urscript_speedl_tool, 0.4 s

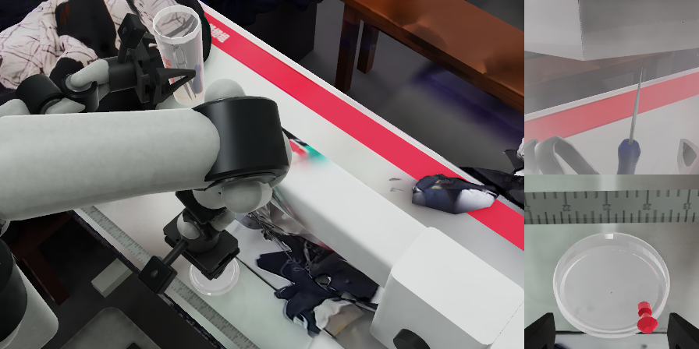R -105 965 456, 0 100 0, -74 0 67, 56. L -153 855 792, 90 17 40, 41 0 -91, 69. Camera 1034, -1 84 54, 100 1 0

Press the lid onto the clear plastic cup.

speedl(in_tool([0.017, -0.005, 0.052, 0.00, 0.01, -0.01]), a=5) # right
rq_move(0) # right
speedl(in_tool([0.000, 0.000, 0.000, 0.00, 0.00, 0.00]), a=5) # left
rq_move(65) # left
